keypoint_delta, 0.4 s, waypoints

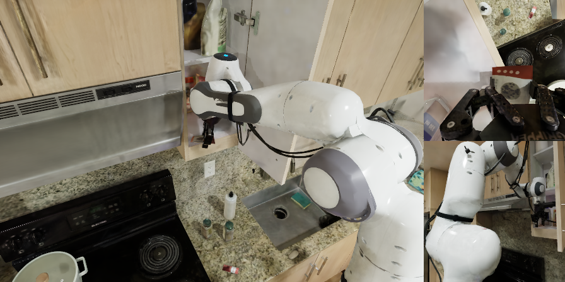R -18 602 780, -18 97 13, 3 14 -99, 57. Camera 1282, 1 61 79, 100 -1 0

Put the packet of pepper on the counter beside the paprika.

R539589358543512457523498537
